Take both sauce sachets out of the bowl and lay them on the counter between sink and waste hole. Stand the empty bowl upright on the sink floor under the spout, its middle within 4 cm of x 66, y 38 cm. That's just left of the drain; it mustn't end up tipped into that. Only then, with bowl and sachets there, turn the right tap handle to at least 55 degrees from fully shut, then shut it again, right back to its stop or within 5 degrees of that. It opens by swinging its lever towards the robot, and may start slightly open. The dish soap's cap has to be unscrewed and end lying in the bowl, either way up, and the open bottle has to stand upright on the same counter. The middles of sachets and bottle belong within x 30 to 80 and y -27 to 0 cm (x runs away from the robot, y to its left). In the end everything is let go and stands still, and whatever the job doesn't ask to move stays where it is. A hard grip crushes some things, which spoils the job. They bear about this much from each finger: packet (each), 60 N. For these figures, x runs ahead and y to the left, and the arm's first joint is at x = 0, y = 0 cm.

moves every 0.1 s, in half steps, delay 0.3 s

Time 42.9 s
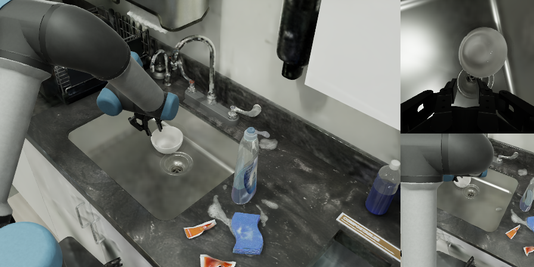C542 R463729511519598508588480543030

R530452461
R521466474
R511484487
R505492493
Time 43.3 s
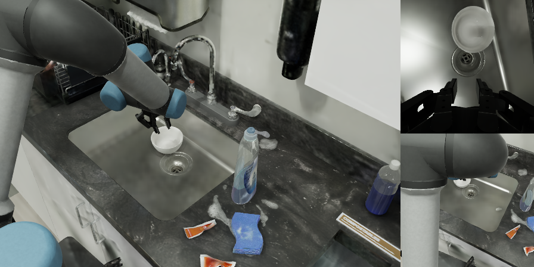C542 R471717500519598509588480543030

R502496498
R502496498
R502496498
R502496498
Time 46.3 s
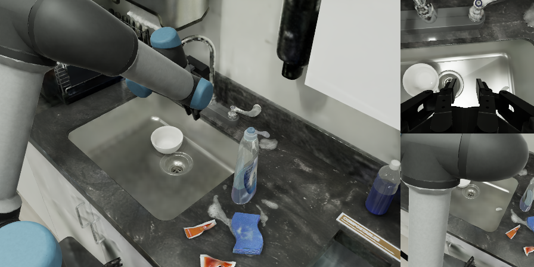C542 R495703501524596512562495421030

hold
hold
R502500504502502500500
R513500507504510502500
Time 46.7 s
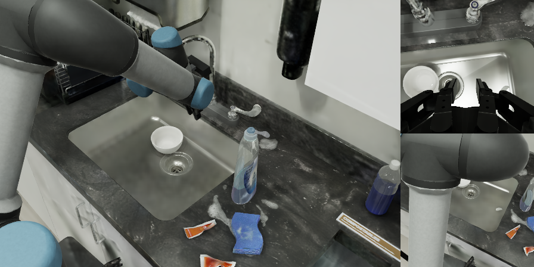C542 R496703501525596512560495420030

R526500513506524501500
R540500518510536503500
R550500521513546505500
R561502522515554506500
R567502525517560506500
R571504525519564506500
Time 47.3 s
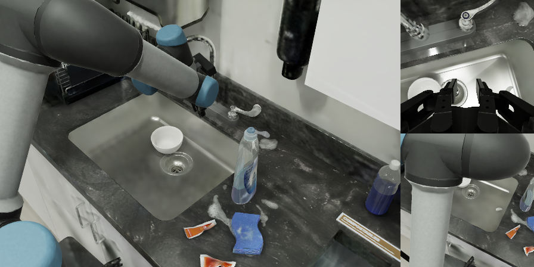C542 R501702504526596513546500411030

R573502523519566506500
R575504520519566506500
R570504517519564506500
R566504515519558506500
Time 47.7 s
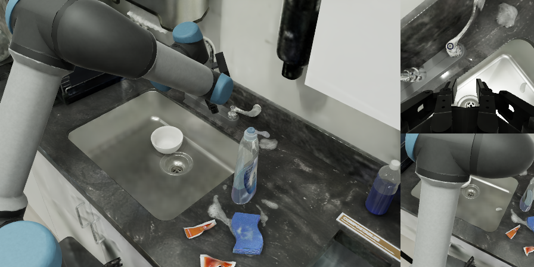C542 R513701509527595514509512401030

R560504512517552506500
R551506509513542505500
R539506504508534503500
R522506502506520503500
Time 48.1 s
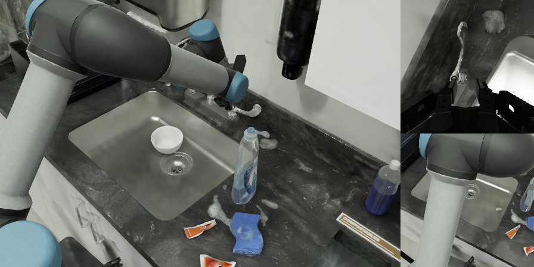C542 R527701513530594515466525409030

R510506499502510502500
R502506500
R500506498
R500506498
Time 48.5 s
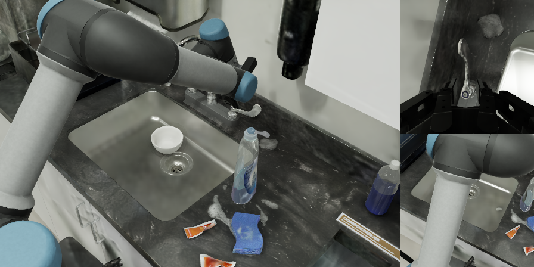C542 R532701514531594515453529417030

R498506498
R498506500
R498504500
hold
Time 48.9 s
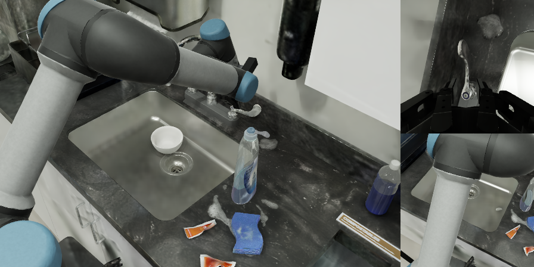C542 R533701514531594515452529417030

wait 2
R502510500
R506516501
R508524503
R511526505
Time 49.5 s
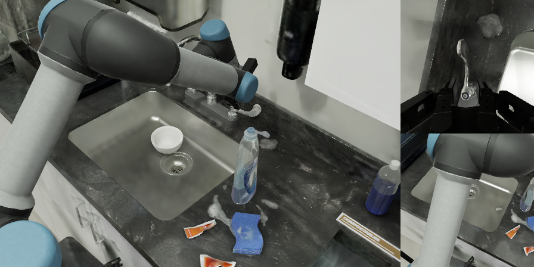C542 R533702514531594514452528417030

R513528505
R515526505
R515524505502500500491
R513524505502500500491
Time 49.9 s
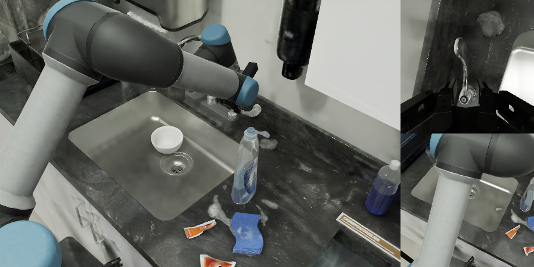C542 R534706514531594514452528417030

R513522505502500500493
R510518503
R508510499
R503504494
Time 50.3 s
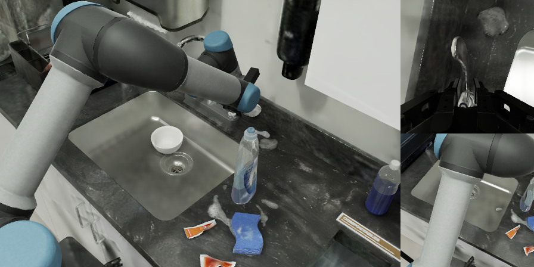C542 R535711515530594515452528417020

R499502490504514502500
R495498488511530505500
R493496487513542507500
R491496487515542506500
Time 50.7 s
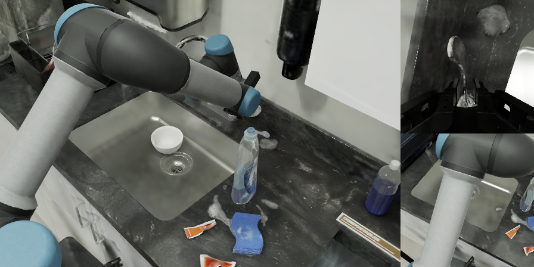C542 R535713514530594515451529418021

R491496489513540505500
R489496491513540505500
R493496493508526503500
R493496493508524503500
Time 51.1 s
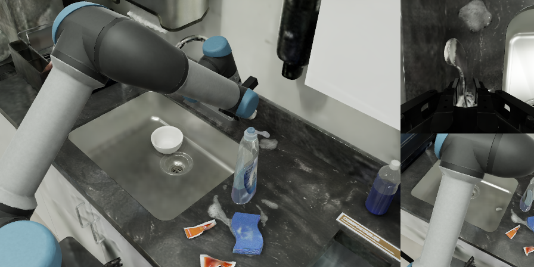C542 R534714513530594515432532434021

R491496495508524503500
R491496495509528505500
R491496495509524505500
R491496495506522503500
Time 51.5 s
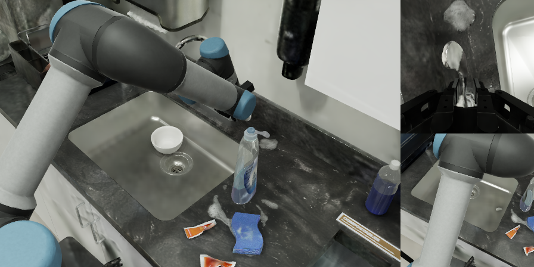C542 R532714512531594515420534450021

R492494497506522503500
R494496497506518503500
R492496499506516503500
R492496499506516501500
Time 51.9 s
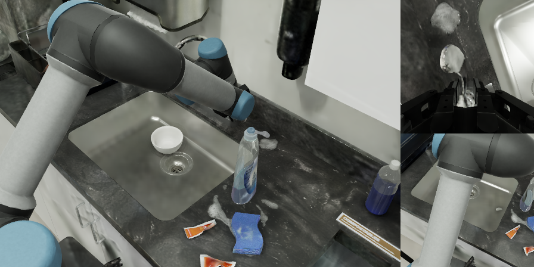C542 R531714511531594514412534467021

R492496499504516502500
R492496499504514504500
R492496499504514504500
R494496499504512502500
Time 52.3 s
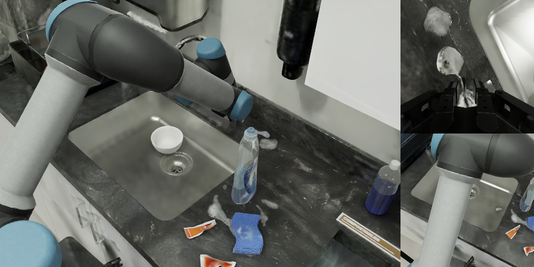C542 R530714511531594515409534476021

R494496499504512502500
R494496501504512502500
R492496501506514503500
R492496501506516503500
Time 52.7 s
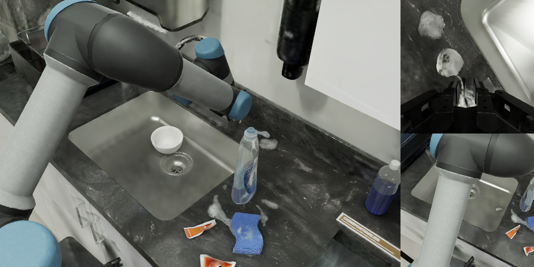C542 R529714511531594514407533486021

R490496501506516503500
R492496501504512502500
R494496501
R496496500
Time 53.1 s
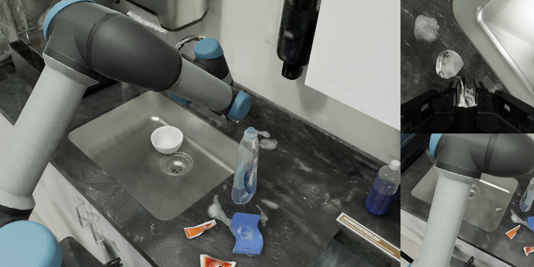C542 R528714511531594515405532495021

R498496500
R498496500
R498496500
R498496500
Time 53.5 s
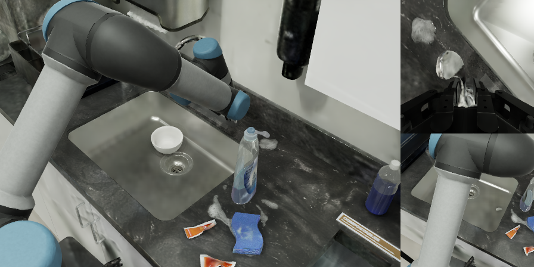C542 R528714511531594515405531499021

R498496500
R498496500
R508496501498494500500
R518496500496488498500
R516498500496490498500
R516498502494482497500
R519498504491472495500
R521498506489462493500
R519500504489462493500
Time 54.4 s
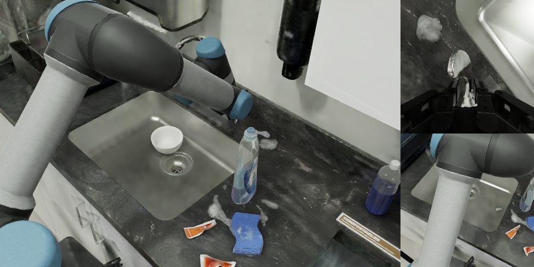C542 R530713511531594514406532492021

R517498506487464495500
R517498506487462493500
R517496508487464493500
R519496508489462493500
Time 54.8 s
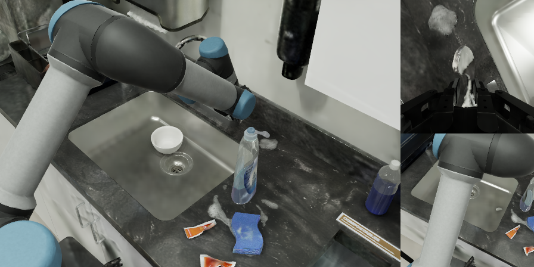C542 R532714512530594515412534467021

R519496510489464493500
R517494510491464493500
R513494507493476495500
R511494507494478497500
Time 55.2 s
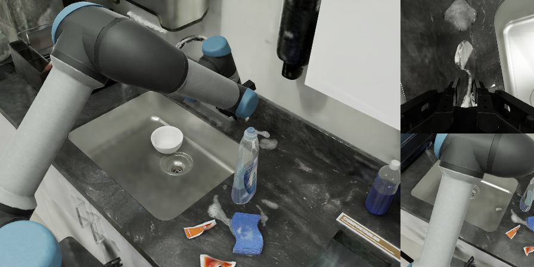C542 R534714513530594514422533447021

R513494509494480497500
R513494509493476495500
R511492509495478494500
R509492509495480494500
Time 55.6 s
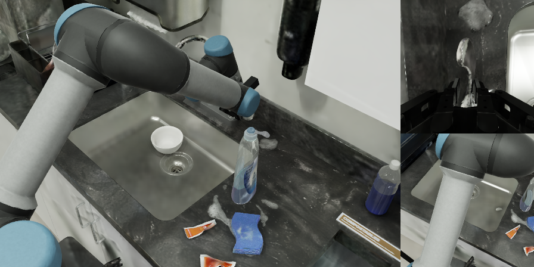C542 R535714514530594514433531433021

R509492509496482496500
R509492509496484496500
R507492507498488496500
R507492507498488496500
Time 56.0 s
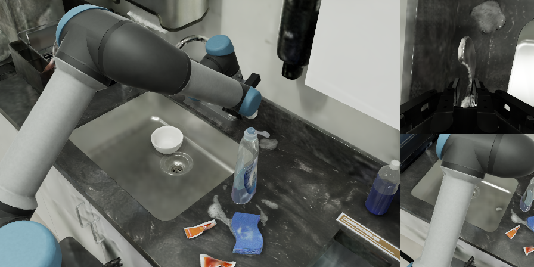C542 R536714516530594514445529422021

R507492509498488496500
R507492509498484496500
R507492509498484496500
R507492509498484496500
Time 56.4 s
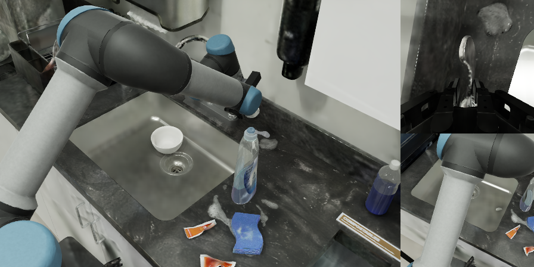C542 R537714516530594514451528417021

R507492509498486496500
R507490509498486496500
R505490510498486496500
R505492510498488496500
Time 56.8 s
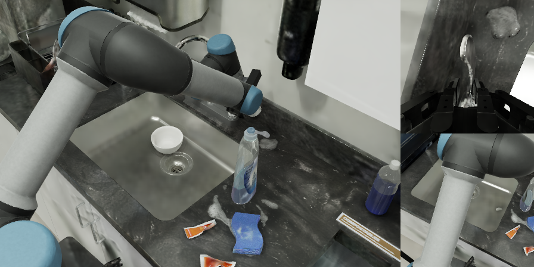C542 R537714517530594514460526412021

R505492510498488496500
R505492508500492498500
R503492506
R503492506
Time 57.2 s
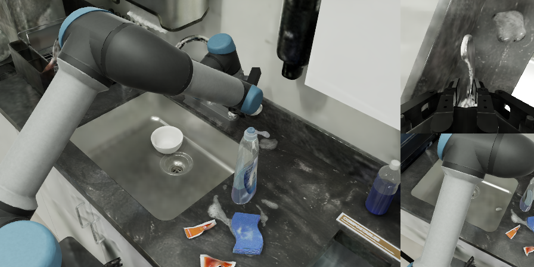C542 R537714518530594514467524409021

R502492504
R502492504
R502492504
R502492504
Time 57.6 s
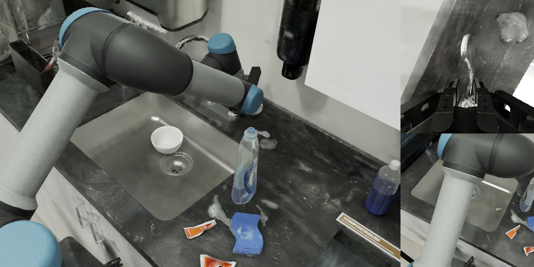C542 R538714518530594515470524408021

R502494504
R502494502
R502494502
R500494502
R500496502
R500494496
R497492492
R493482491
R491474491
R478446482498502500540
R467426475498502500540
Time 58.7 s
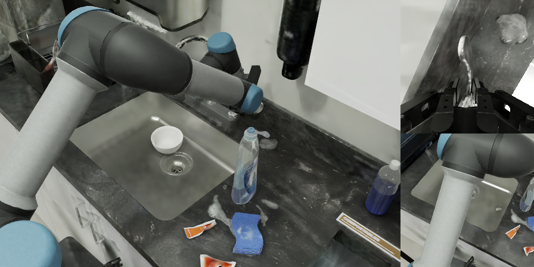C542 R537713518531594515470525408021

R451414453498500500538
R443418436498500502526
R441418420498500502515
R447418417
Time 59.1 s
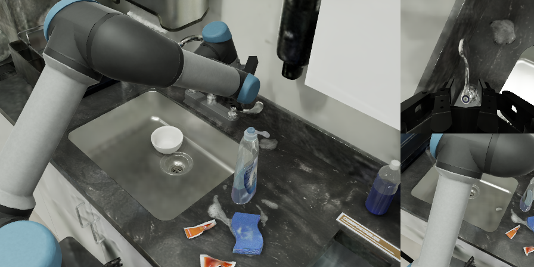C542 R533701515531594515470525408041

R465418411495498507500
R480416408491496513500
R496416406488494519500
R502416405488494519500
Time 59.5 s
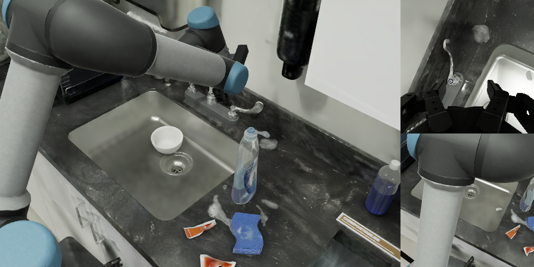C542 R524685502530594515470525408062

R505422411488494519500
R505426417490494517500
R504448439493496513500
R502466458495498509500
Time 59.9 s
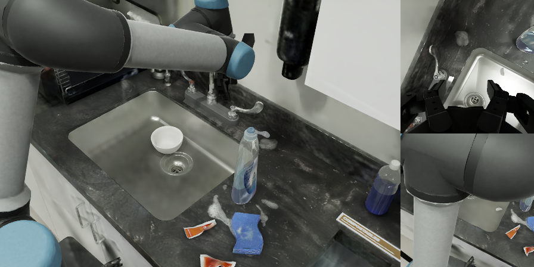C542 R523669485520597510471516405062

R500488480
R501498490
R502504496
R502504496
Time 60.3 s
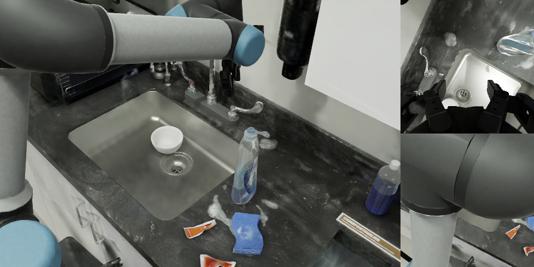C542 R523659475513599507473510404062

R500504496
R500504496
R500504498
R500504498
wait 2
R516502456496500504500
R542502359491496513500
R553500277488494521500
R537500295490494521500
R513498394495498513500
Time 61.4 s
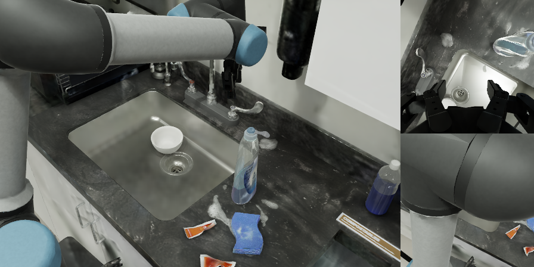C542 R526659466509600504473506404062

R501498472
hold
hold
hold
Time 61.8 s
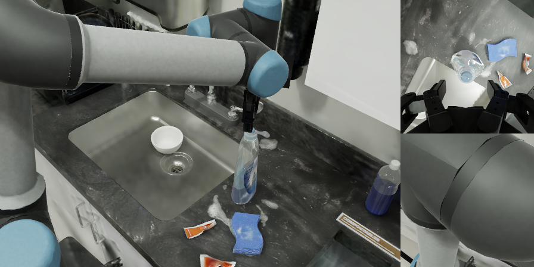C542 R531660440499600499475499403062

R502506500500500498492
R504516500500500498492
R506524499498500498493
R504528500496502500500
R504530498
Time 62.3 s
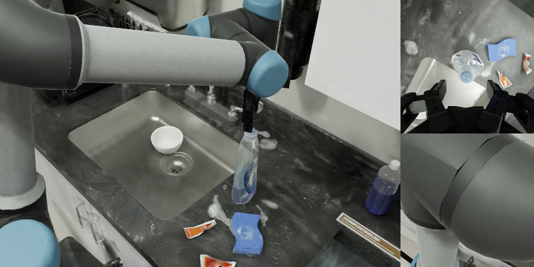C542 R531660440500600500475500403054

R504530500496502500500
R504526500
R502524500
R500522500
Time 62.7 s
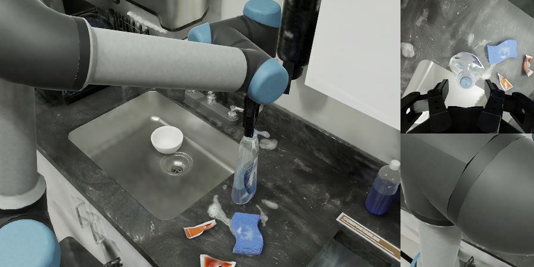C542 R532664440500600498474498403054

R500522500
R500516500
R500510500
R500506502
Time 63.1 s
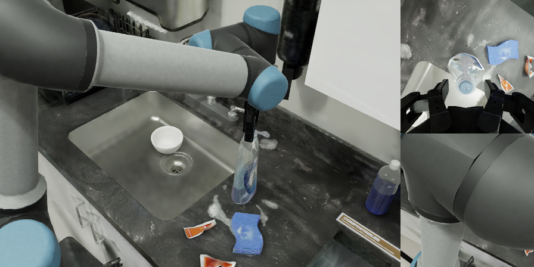C542 R532668440500600497474497404054

R502506502
R502506500500500500460
R502502500500500500460
R500500500500500500460
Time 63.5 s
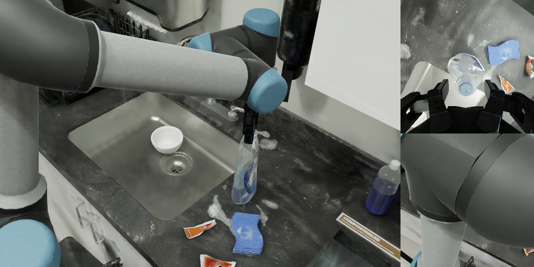C542 R532669440500600497474497404054

R500500500500500500463
R500500500500500500469
R500500500500500500469
R500502500500500500469
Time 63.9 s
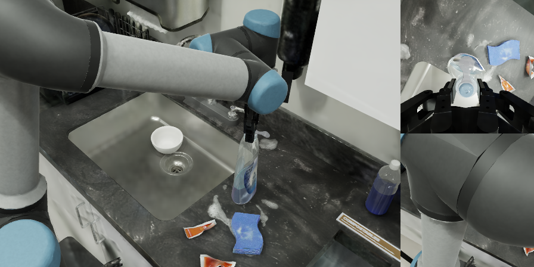C542 R532670440500600497474497404031

R500504500
R500504500500476500490
R500504500500452502490
R498504500500414502490
R498502500498392504490
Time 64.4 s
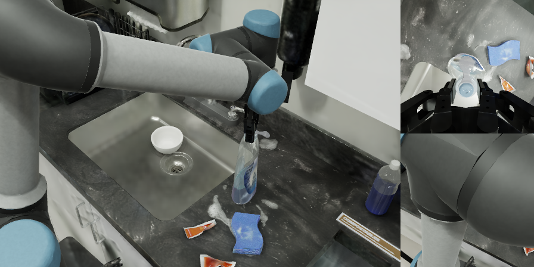C542 R532670440500600497475497403031

R498502498498376504490
R498504498498376504490
R498504500500374504490
R498504500498376504490
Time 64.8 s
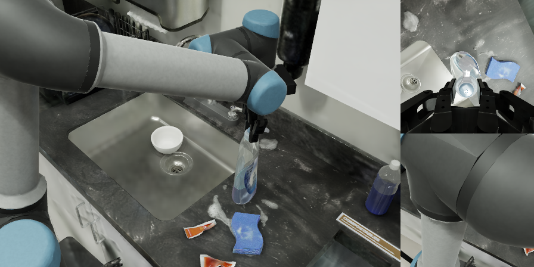C542 R532670440501600497530497405031

R498502498498386504490
R498504498498396504490
R498500498498438504490
R498496498500474502490
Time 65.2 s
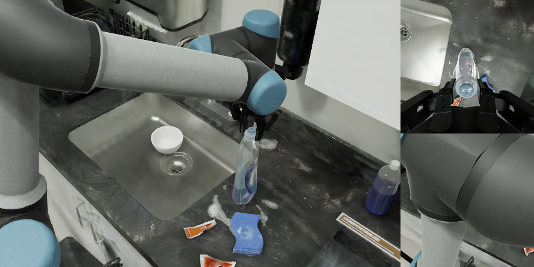C542 R532670440501600497589498455031

R498486498
R498478500
R496464502
R492456505
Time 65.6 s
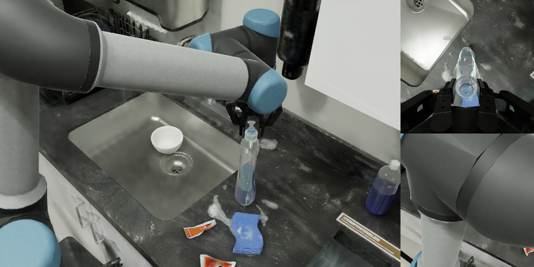C542 R532669440501600497599499489031

R475448513
R460448520
R462460520
R473470515
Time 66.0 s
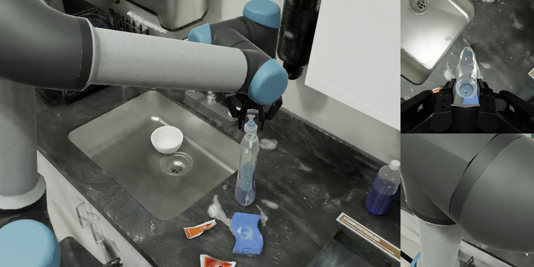C542 R531663440500600497599500489031

R489484507
R494490505
R498494502
R498494502
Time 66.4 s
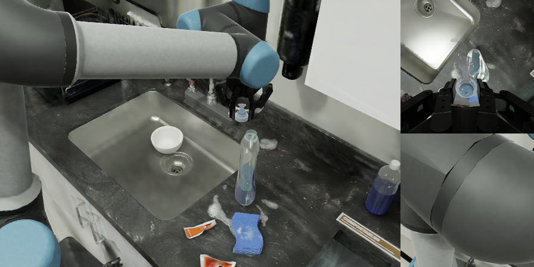C542 R526658443500600497599500489031

R498494502
R500496502
hold
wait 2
R499506510500496500490
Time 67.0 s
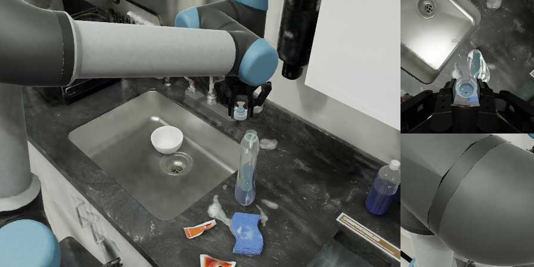C542 R525657443500600497599499489031

R498528538500484498490
R494562577502466496490
R484598618503446492490
R465626648505432491490
R439652669505420489490
R412672678503412490490
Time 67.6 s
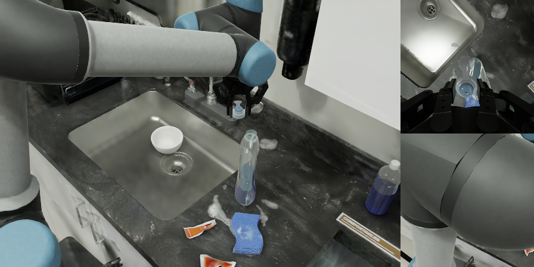C542 R524663452503600498600497503031

R384686677503408486490
R358690664503408486490
R340688643505410485490
R333678614505414485490
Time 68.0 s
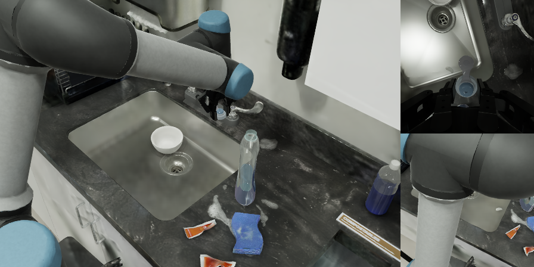C542 R510695488510599506581489558031

R338660587503424488490
R355636559503436488490
R385606536501452492490
R429568515501470494490
